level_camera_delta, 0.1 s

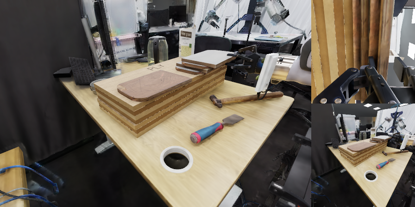R 319 181 674, -71 -1 71, 1 -100 0, 37. Camera 357, -2 50 86, 100 4 0

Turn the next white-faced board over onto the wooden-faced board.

R500501500500499499463
